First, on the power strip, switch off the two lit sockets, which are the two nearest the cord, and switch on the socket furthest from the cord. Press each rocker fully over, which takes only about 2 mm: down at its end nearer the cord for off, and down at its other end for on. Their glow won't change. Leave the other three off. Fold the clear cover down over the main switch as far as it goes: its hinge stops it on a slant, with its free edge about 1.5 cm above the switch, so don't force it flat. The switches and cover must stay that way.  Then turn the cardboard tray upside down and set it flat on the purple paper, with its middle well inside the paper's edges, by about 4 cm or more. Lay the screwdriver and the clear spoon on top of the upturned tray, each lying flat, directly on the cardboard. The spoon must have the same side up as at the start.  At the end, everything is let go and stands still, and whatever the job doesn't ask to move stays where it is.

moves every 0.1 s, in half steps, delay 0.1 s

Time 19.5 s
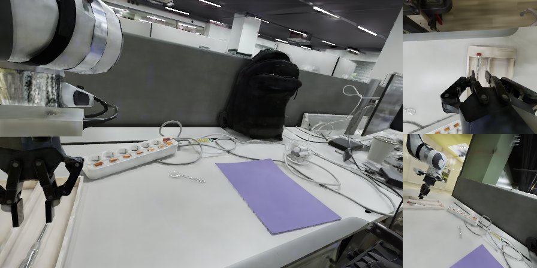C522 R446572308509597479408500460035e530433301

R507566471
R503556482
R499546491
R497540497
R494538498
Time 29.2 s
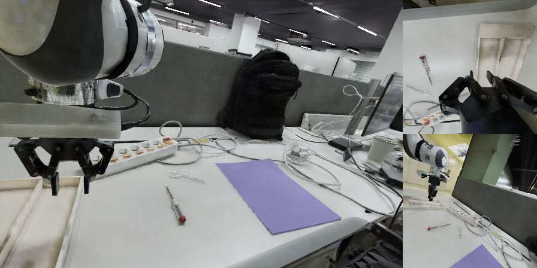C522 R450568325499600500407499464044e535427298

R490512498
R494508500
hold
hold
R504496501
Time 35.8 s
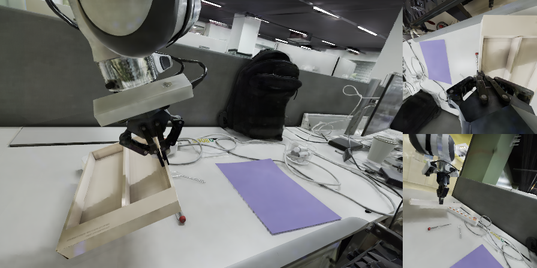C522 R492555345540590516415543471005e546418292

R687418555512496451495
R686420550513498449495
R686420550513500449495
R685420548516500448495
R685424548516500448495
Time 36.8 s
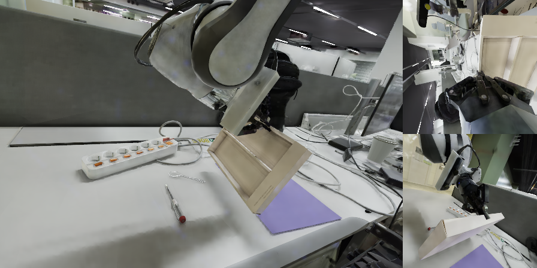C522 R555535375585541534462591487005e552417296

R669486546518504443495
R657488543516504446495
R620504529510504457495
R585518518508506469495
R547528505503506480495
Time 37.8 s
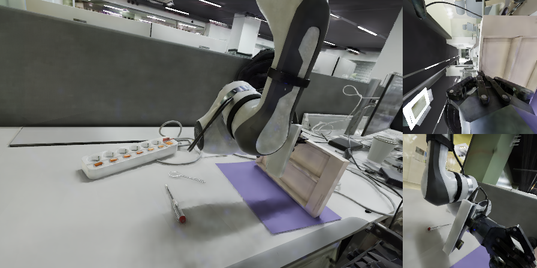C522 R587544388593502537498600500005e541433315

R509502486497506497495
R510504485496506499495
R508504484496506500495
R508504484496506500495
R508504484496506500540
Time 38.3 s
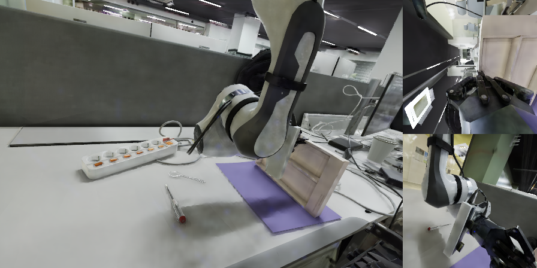C522 R587544388593500537500600501005e541435316

R508504484496506500540
R508504484496506500540
R508498486497506501540
R505494487499504502540
R504490491499504502532
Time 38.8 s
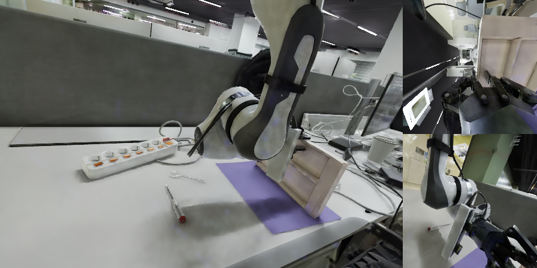C522 R588546387593500536500600500037e541435317

R500488494500502500524
R500488496500500500515
R499488497500500500507
R499490497
R501492496
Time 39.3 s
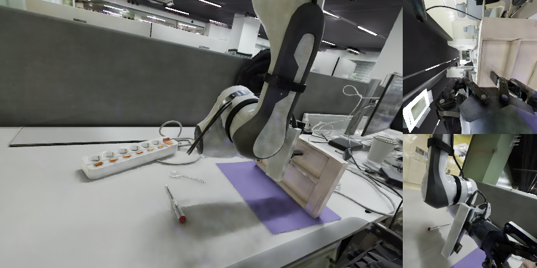C522 R588545386594501535499600500065e541435317

R501496496
R501498496
hold
hold
hold
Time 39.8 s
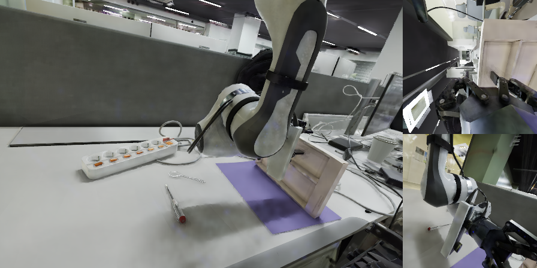C522 R588544386594501535499600500065e542434317

R499500502496500505500
R499500502495500513500
R499502502488500532500
R498504499483500549500
R501500498477500566500
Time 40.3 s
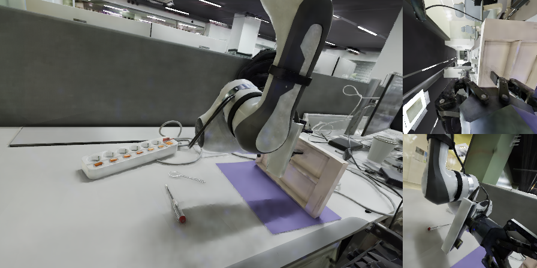C522 R587545386594508534493600497065e545431314

R500492496473500575500
R501490492471500581500
R500490489472498584500
R501494487472498584500
R501498487472498584500
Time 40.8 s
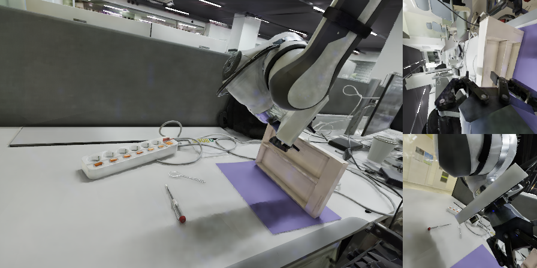C522 R587545387579554528450584480065e564416302

R499504491472498584500
R498510495473498582500
R498518499475498581500
R497526503476498579500
R498530506478498573500
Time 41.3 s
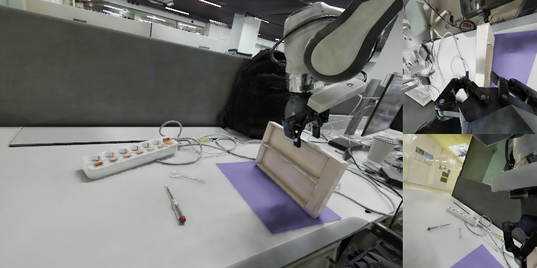C522 R587546385539591512415541468065e577410290

R501532509481498568500
R504528512487498551500
R508526518491498535500
R511522521495500518500
R509518521495500507500
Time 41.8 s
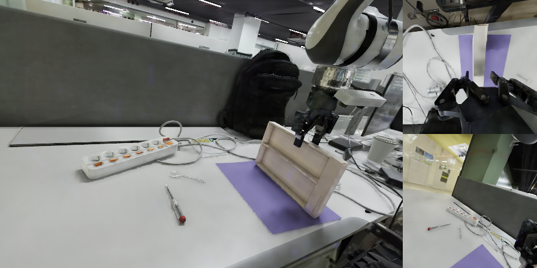C522 R586548383502600502406502465065e579410291

R508514518497502501460
R509512516496502500460
R509512516496502499460
R509512516496502499460
R509512514498502499460
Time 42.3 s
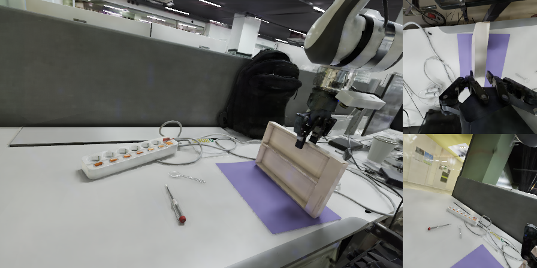C522 R586549384500600501407500464040e579410292

R509510510498502499465
R507506505498502499474
R506506502500502500474
R504506501501502498474
R504506501
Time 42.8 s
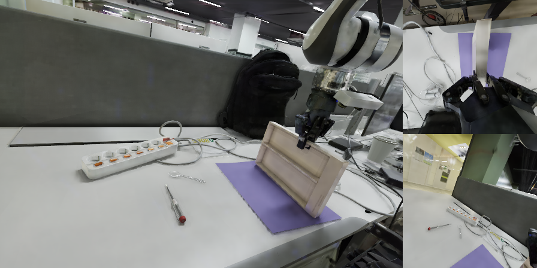C522 R587550385499600500406499465026e579411294

R502506501
R502506501
R502506501
R502496501
R502486501
R502468501
R500448500
R499438497
R496430494
R495440490
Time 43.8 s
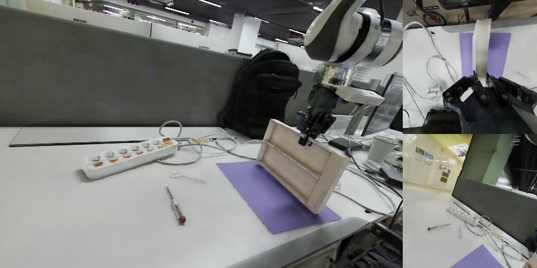C522 R588547387500600499406499465026e579411294

R494454487
R495468485
R495476485
R494480487
R494486487
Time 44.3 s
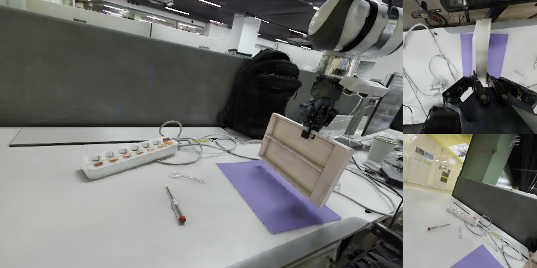C522 R588541387500600499406500465026e580409290

R495492490
R497498492
hold
hold
R500504504
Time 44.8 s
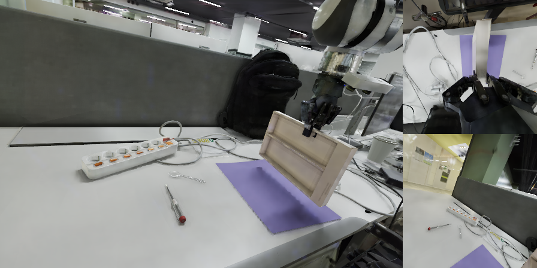C522 R587540385500600500406500466026e581409286

R500502506
R500502506
R500502506
R500502506
R500502506
R500502506
R494504504502498494490
R489506502505500487490
R474510496511500472490
R460516487517500462490
R448518478520500454490
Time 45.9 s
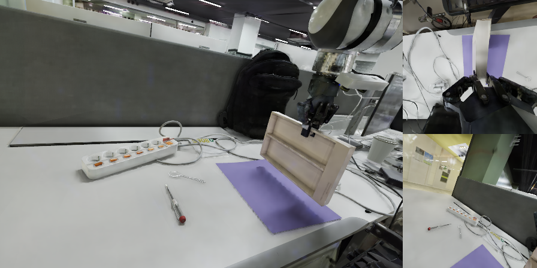C522 R586540386510599502407510465026e580409286

R442516473522500453490
R442512471522500453490
R447510471523500451490
R455516472522502448490
R463526475520504448490
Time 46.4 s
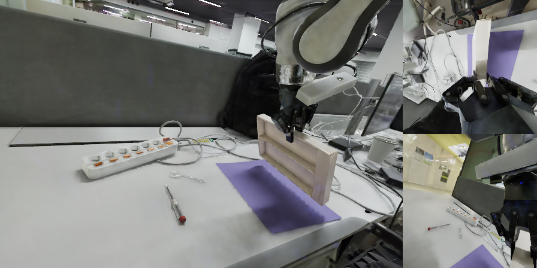C522 R575543382541590516417544467026e575409287

R467546481521504446490
R473560487519504445490
R474570496520502443490
R472576500518502443490
R471576502518502443490
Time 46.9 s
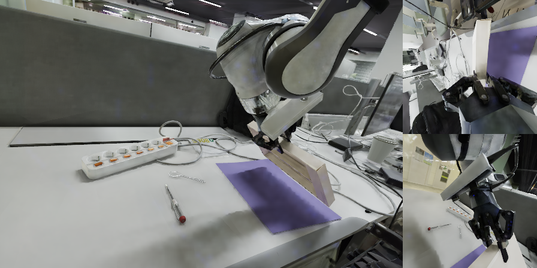C522 R568550377569568527437574477026e564414297

R470578501518504443490
R475566503514502452490
R481556504511502461490
R493544506506502474490
R503536508502504484490
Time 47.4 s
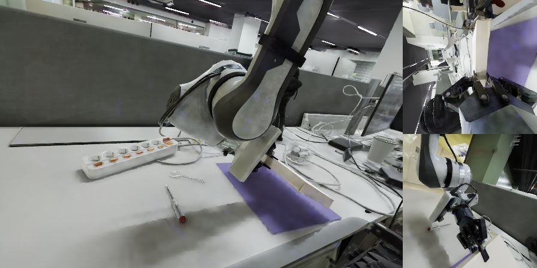C522 R562562376584542533460591486026e547428313

R509530505500504489490
R511528504498502493490
R512526502498502493490
R513524501498502493490
R513516499498502495490
